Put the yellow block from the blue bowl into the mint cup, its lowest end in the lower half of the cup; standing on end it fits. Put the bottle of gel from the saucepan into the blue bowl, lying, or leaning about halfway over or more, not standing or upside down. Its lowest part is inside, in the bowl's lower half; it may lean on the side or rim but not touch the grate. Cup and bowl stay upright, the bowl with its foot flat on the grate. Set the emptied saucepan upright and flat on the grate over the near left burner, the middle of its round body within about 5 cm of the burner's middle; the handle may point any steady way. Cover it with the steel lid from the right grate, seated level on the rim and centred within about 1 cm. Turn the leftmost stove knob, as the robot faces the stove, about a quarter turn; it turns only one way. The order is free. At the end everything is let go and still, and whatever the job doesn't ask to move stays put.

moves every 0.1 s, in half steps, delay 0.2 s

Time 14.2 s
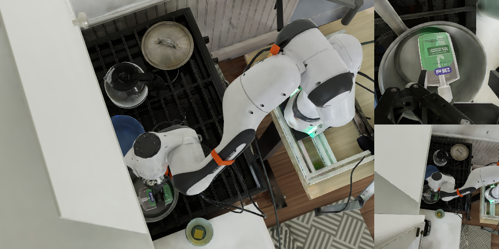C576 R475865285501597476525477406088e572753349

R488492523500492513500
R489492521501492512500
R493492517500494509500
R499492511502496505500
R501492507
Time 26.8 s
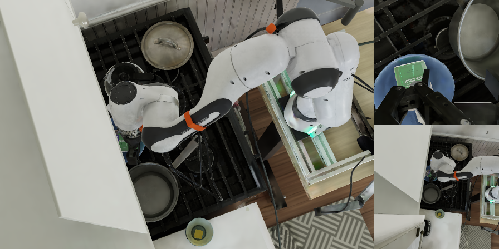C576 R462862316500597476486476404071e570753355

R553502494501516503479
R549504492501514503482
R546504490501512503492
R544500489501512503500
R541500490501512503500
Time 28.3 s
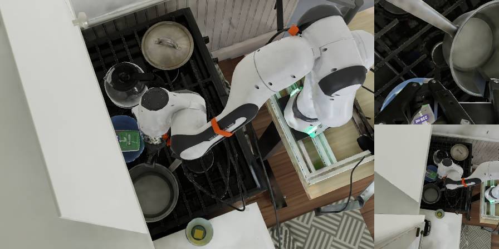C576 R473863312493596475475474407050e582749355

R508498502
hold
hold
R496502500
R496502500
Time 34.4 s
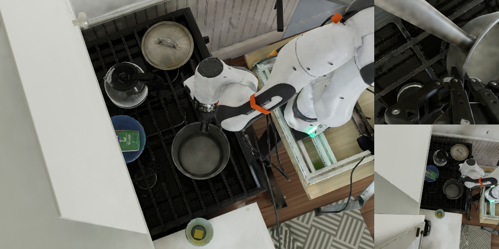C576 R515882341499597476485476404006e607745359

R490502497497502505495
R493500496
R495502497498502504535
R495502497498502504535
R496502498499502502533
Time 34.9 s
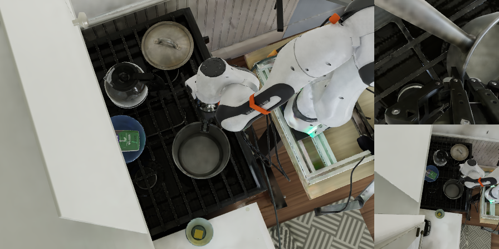C576 R514883342497597475485475404007e607745360

R500504500497502501523
R502482505498502499515
R503460511500502500506
R505420521
R510386528
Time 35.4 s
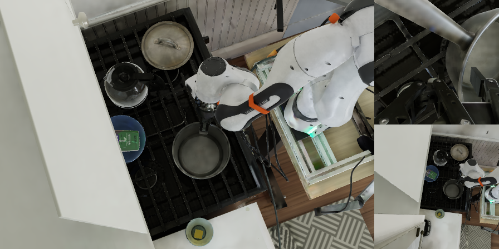C576 R513883342495597475484474405040e608746360

R514374534
R519376537
R521412529
R522448523505502496500
R520476517505502496500
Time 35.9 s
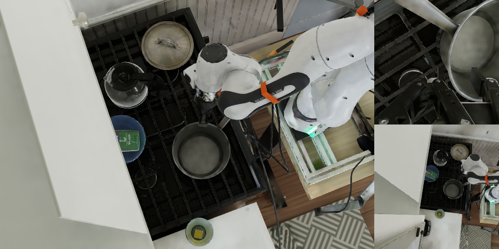C576 R512866344494596473486472405041e619747361

R518492516505504494500
R516496517505504494500
R516498517505504494500
R513496514505502496500
R509494509
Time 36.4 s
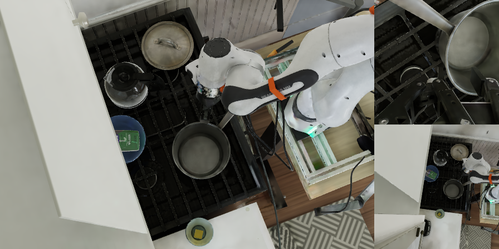C576 R513863346494596473485473405041e625748361

R505494503
R502494501
R501498498
hold
hold
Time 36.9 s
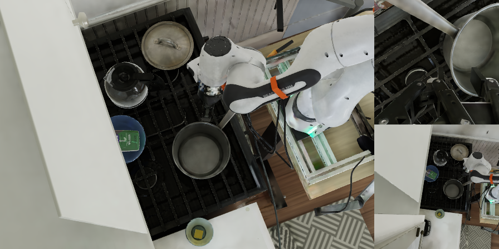C576 R514861347495597475484474405041e626748360

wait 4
R487500511501502498500e483496498
R455492547505504498500e453488495
R411484600512508499500e409482493
R369480664517512498500e356478499
R341488726522516493500e309480515
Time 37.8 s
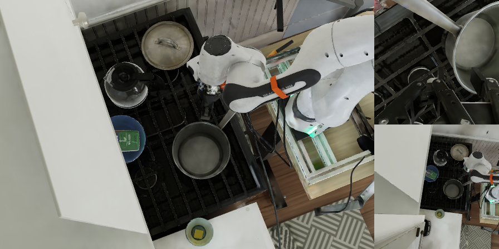C576 R513861350494597477483476404041e624748360

R373500677514510491500e333486521
R378518707515510488500e317498544
R389530733516510486500e315512563
R415524683513506489500e357516553
R427530699513506489500e361526562
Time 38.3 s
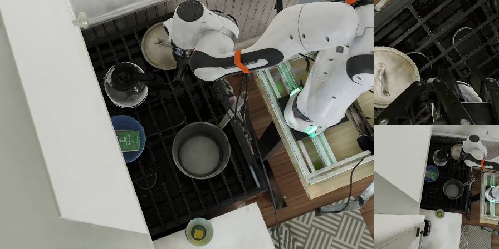C576 R493857385493599490473489404041e604746361

R445532686513504489500e378532565
R457528656510502489500e402530557
R468522600506500492500e430524542
R475516548501496494500
R478508511499494497500
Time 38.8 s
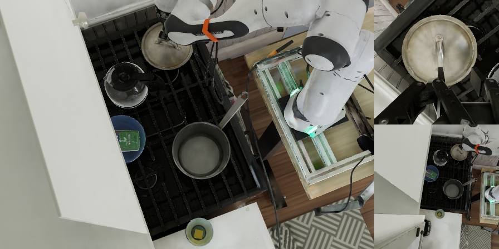C576 R484862423499600500465500406041e584749370

R483504498499494497500
R486502497
R488502501
R491504504
R494506503
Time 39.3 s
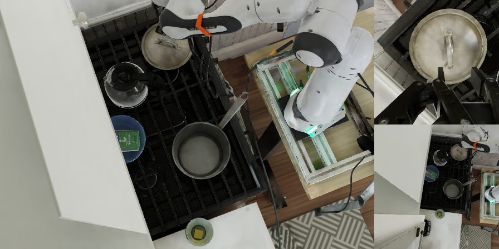C576 R482862423500600500466500406041e580750372

R496506503
R499504502
hold
hold
hold
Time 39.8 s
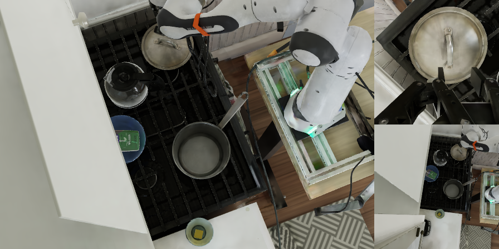C576 R481863424501600500467500406041e579750373

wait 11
R503522499499498502500
R501546498499494502500
R501572498499492502500
R494592499501490503500
R488604501501492503500
R486610501501492503500
R485608503501494503500
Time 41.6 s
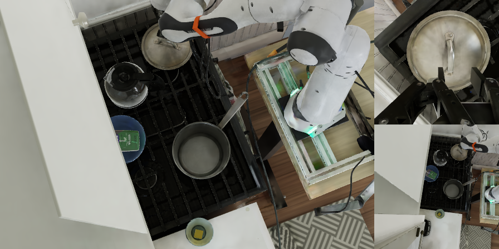C576 R483872423502600499471500404041e576752375

R485606503
R485592503
R485578503
R485552503502500505500
R486532501502500505500
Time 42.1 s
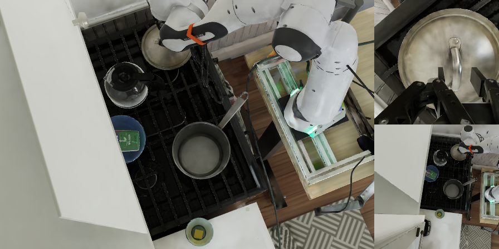C576 R483887423503600499473500404041e570755378

R486518501502500505460
R486512501502500505460
R487512500502500505462
R489512499502500505472
R495512497501500503481
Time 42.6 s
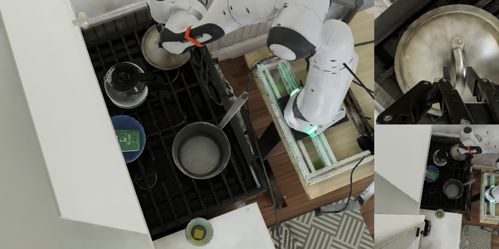C576 R482891424502600500473500404024e567757379

R496510498499500502486
R500488500499500502486
R503464504499500502486
R505424507
R510384512
R514350512
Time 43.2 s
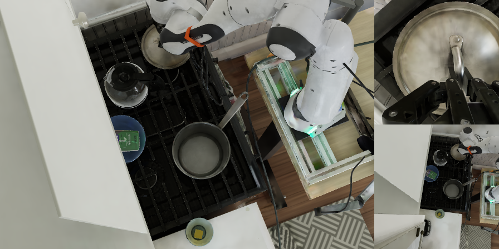C576 R481890424500600500473500404014e569756379

R518332509
R520328506
R522332505
R520352504
R519370503
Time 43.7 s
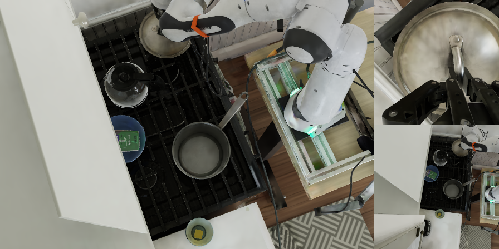C576 R482866427499600501473501404014e578751375

R515410501
R512444499
R510470498
R510480498
R510482498
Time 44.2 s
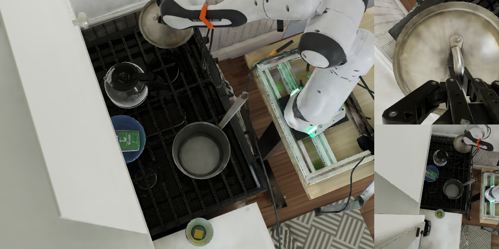C576 R483852428498600501473501404014e584749371

R505482498
R503484499
R501488498
R500492496
R500498496
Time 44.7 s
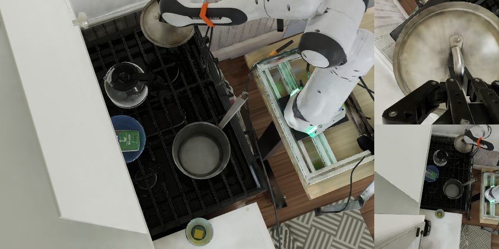C576 R484850428500600500473500404014e584749371

hold
hold
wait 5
R486500441500494500490e509496487
R468496291495482502490e537488452
R469494296496482503490e537488452
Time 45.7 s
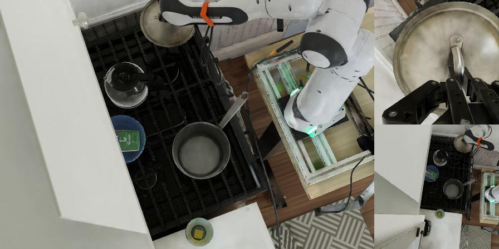C576 R484849427500600499474499404014e585748370

R494492142495472504490e583480419
R513490234498480504490e576484436
R579502135501472503490e622486422
R577502251503482504490e601490445
R641520201507474504490e638498444
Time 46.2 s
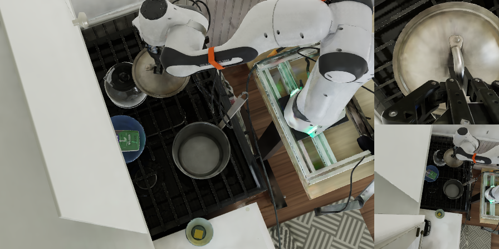C576 R480850378501600494490494401014e592747362

R610516307508484506490e609502465
R646530303510482507490e626508471
R631530359511486510490e613512483
R591522412507494508490e583510492
R546510463506500510490
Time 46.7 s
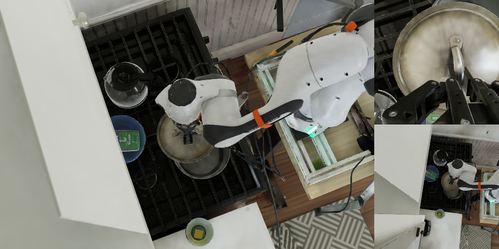C576 R502853328504600497508497400013e609746353

R507498499502504510490
R487496507500506509490
R485498503499506506490
R486498501499504506490
R488498501500504504490
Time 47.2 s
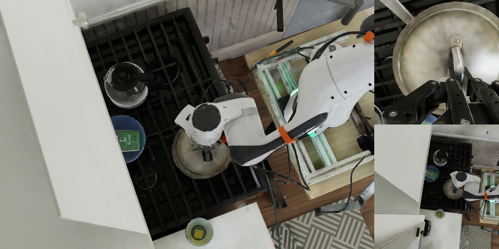C576 R512855320502600500511500401013e618747352

R493498501
R496498503
hold
hold
hold
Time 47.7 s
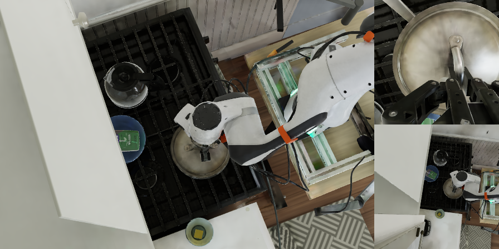C576 R510855320500600500509500400013e618747352

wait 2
R504510500
R507522499
R507538499
R506548497
R505552496
R501552494
R499548493
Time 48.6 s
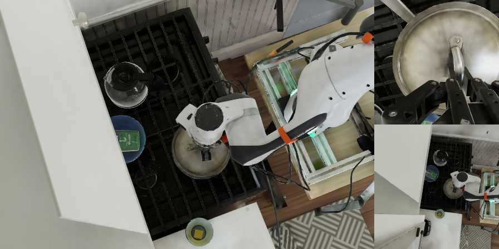C576 R512860321499600500509501400013e618747352

R497542494
R497534494
R497528494
R497520494
R496514495
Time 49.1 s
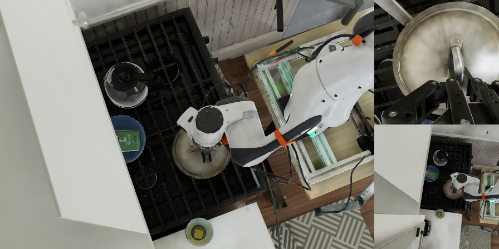C576 R512866321499600500509500400013e615746352

R497512496500498500537
R497510496500498500537
R497510496501498498536
R502510496501498498526
R509486500502498496519
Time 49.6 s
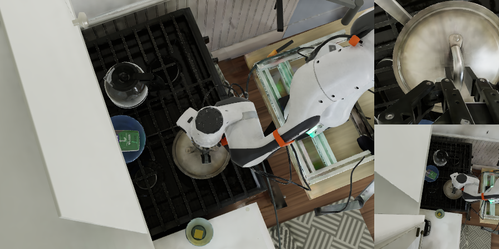C576 R511867321499600500509500400033e614746352

R516460504502498496509
R542430515514492491512
R566404525524486485510
R584398533534480482521
R595402534538478479512
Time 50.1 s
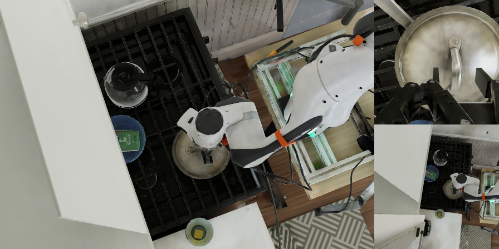C576 R515862322503600504512504401062e617747351

R591420530537478481519
R583432528534480482510
R556454518523486487508
R535470511514492491500
R519482508505496494500
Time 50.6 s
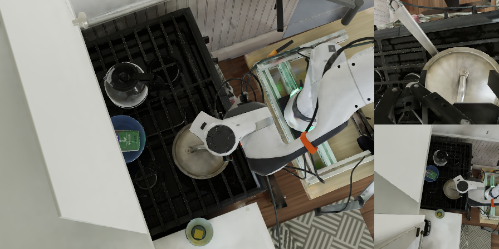C576 R529849327510596526524523406082e628749351

R513486505504496493500
R512488504503496495500
R510488503503496495500
R507490499
R505492498
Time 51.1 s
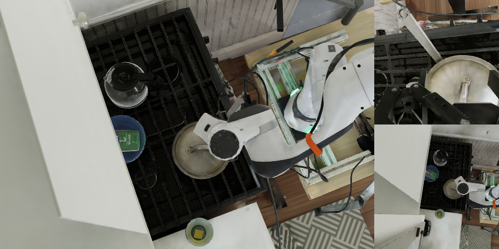C576 R530848328511595528525525406082e630750351

R503496499
hold
hold
hold
hold
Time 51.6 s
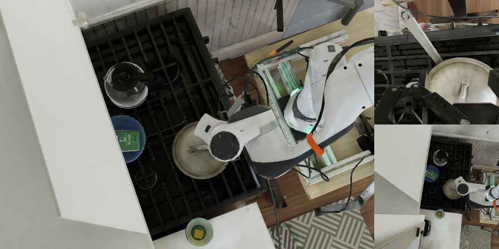C576 R531847328512595529527525407082e629750351

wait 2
R507526495501500498500e489496503
R532590487507496495500e465488511
R571672481514490491500e433480517
R618744485521482491500e402476514
R600702490517486493500e417480508
R628702506517484493500e411484494
